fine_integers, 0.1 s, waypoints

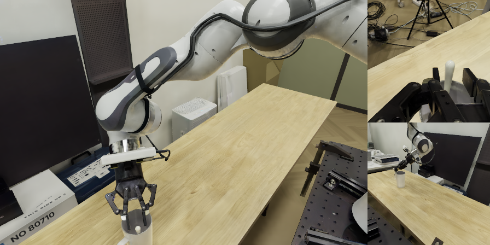R 505 293 158, -63 49 -60, 61 79 0, 34. Camera 174 546 707, 50 -69 -52, -81 -58 0
50481,29283,15780,-7211,-21176,-3631,3388

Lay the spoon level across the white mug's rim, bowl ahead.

49735,29747,15463,-7226,-21122,-3644,3327
